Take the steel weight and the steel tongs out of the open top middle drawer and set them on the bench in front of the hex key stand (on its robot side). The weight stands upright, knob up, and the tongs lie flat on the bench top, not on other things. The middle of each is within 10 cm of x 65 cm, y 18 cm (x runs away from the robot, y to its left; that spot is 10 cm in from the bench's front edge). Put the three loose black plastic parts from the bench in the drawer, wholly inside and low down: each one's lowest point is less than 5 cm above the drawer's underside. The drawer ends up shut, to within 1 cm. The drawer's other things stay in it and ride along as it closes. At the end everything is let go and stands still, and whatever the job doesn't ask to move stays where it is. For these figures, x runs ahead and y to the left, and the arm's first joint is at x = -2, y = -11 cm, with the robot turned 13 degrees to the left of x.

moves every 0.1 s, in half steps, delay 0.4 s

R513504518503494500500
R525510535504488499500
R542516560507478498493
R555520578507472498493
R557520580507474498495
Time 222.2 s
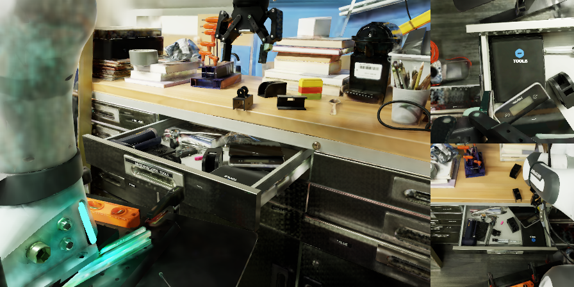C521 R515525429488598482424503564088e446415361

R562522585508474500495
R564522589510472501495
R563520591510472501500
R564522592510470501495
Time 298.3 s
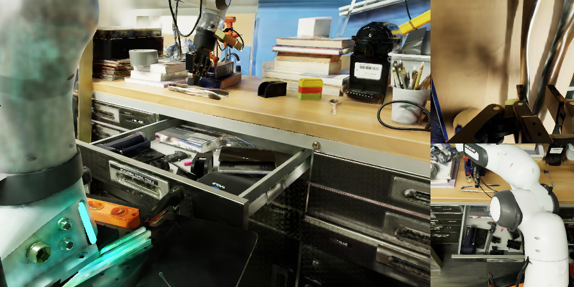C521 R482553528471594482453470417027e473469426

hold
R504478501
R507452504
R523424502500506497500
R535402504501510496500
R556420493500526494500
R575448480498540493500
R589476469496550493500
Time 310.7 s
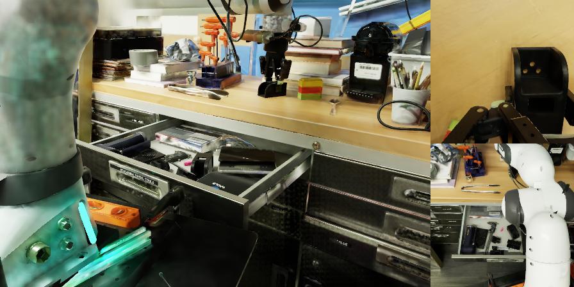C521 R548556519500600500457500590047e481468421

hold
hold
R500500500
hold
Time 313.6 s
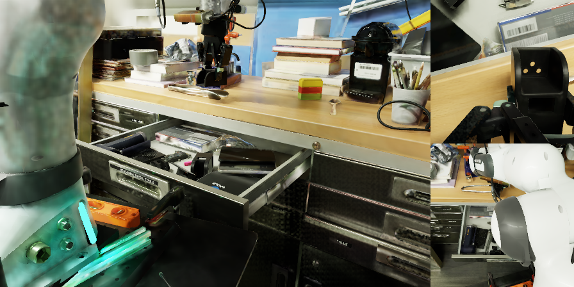C521 R499543499497600498438499579045e458429399

R428508450505484491490
R420514448503484491490
R435512455503486491490
R436520457504486490490
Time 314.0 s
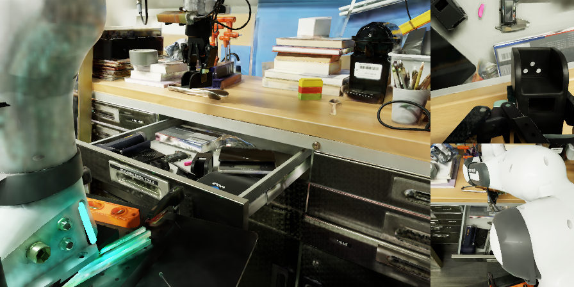C521 R488544494496600498434499575045e454425394

R438528457505486491490
R431538456505486491490
R446532461505488491490
R448538464505488491490
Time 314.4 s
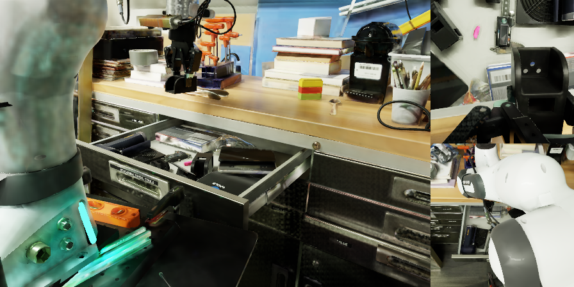C521 R477546489496600498430499571045e451422390

R450546466505486491490
R446556464505484491490
R456546471504488493490
R459556477504490493490
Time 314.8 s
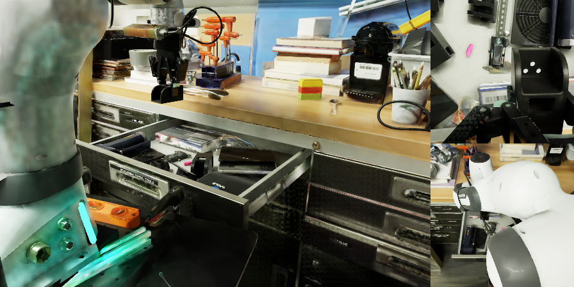C521 R467552484497600498426499567045e448422388

R464566482504492493490
R471566486506492494490
R477580492504494496490
R484586496504494496490
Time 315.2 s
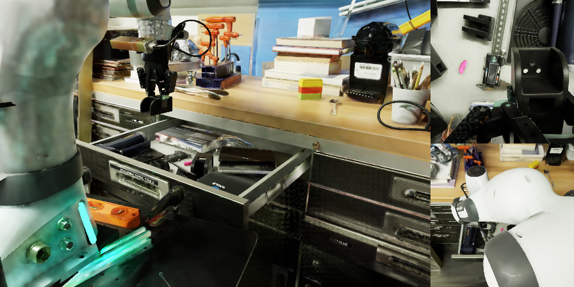C521 R460560479497600498422499563045e447422389

R489578500504496496490
R492574503504496496490
R494564503504496496490
R496550507504496496490
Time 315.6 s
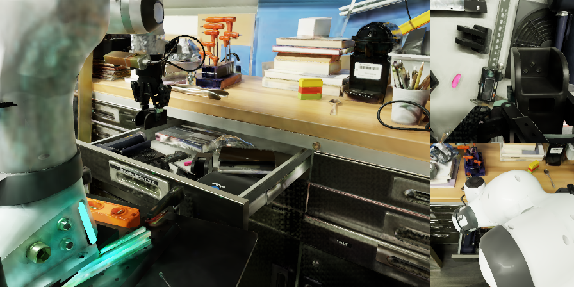C521 R457569477498600498421500562045e448424393

R496542510504496496490
R495534511506496497490
R496530513506496497490
R495522511506496497490
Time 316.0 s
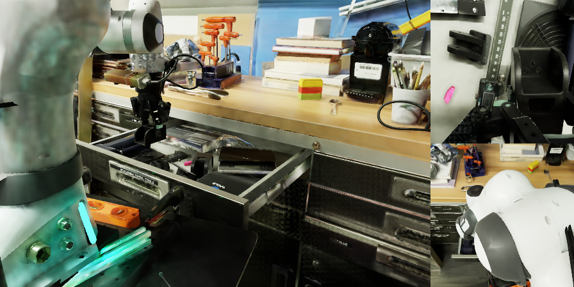C521 R456580476498600498421500561045e450428400

R495520511504496496490
R495518511504496496490
R495520511504496496490
R495522511506496497490
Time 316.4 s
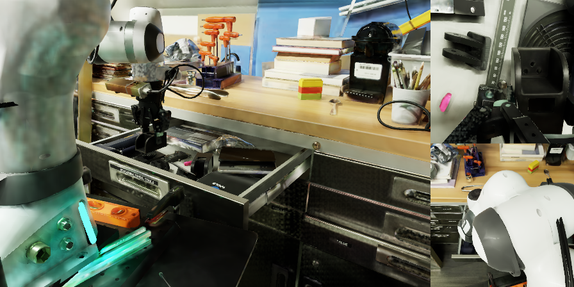C521 R456585476498600498421500561045e451430404

R493520510506496497490
R493514510506498497490
R493508510506496497490
R493504510506496497490
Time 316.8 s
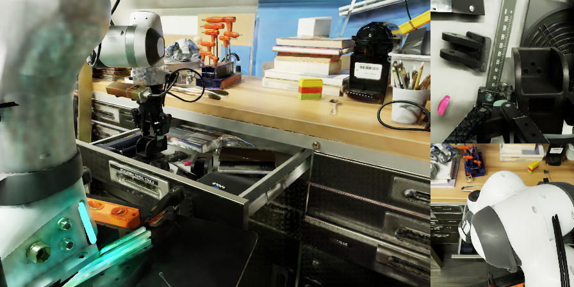C521 R456587476499600497421501561045e451432406

R493502510506496497490
R493502510506496497490
R493502507
R494502503
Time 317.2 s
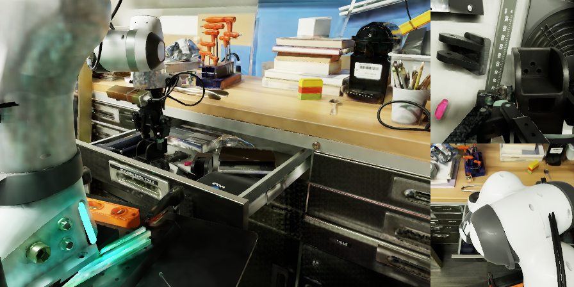C521 R456589476499600498421500562045e451433407

hold
hold
hold
hold
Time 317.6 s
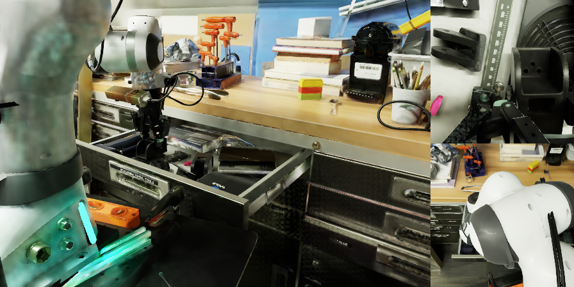C521 R456589477500600500420500560045e451433408

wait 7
R501498499500500500514
R501496499500500500514
R501496499500500500514
R501496499500500500508
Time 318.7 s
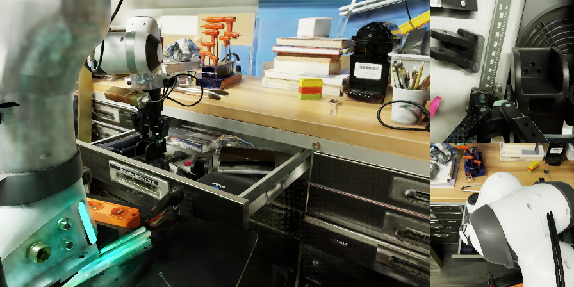C521 R455590477500600500420500560045e451434408

R501496499
R501496499
R500498500
R501498499
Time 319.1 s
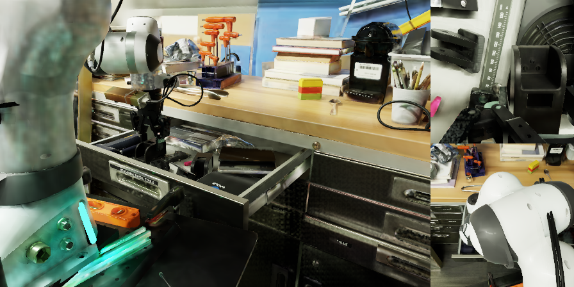C521 R455590477500600500420500560060e451433408

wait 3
R500474500
R500448500
R486412489499500501496
R471386475
R447406454496500501482
R430434438496500501486
R418468424497500503489
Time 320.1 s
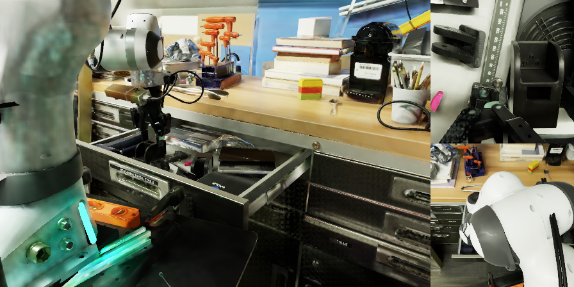C521 R456586478501600501420500560059e451432405

R431488436
R430496441497502503487
R427496446500504503486
R417496445500504503488
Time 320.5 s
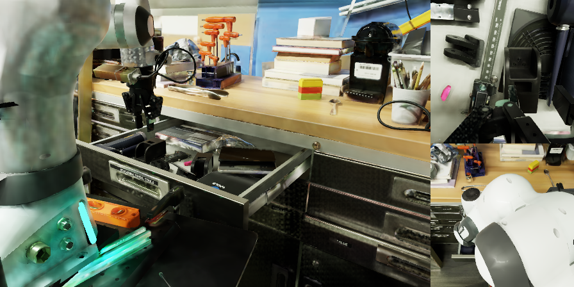C521 R451574474501600501420501560042e447424395

R431494459
R430492457503502503487
R427490455503502503486
R418492446503504503489
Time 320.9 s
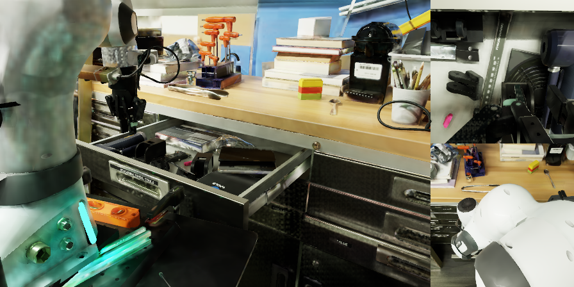C521 R442574464501600499420502559028e444421389

R433492457
R431498456503504503486
R430506455503502503486
R426512453503502503489
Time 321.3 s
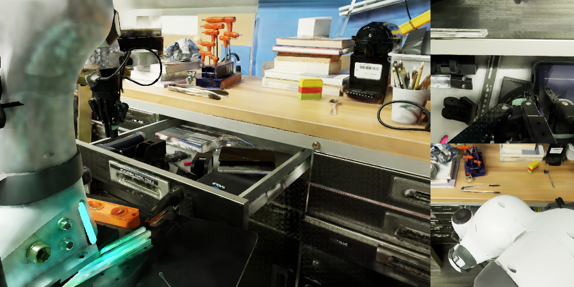C521 R432573457502600499419502559014e440420385

R437512464
R457524481
R476532496
R486542506
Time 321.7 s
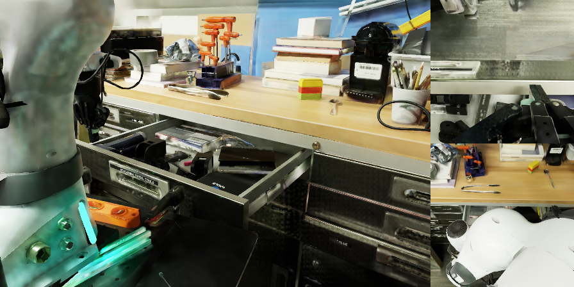C521 R423574449502600499420502559000e438418381

R487548507
R486548509
R485544510
R483538514
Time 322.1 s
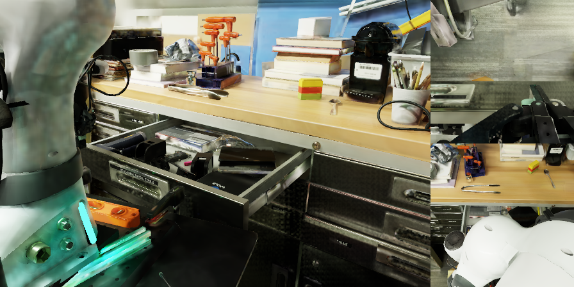C521 R418576445502600501420501560000e437419382

R485534519
R485532522
R486532520
R486528520
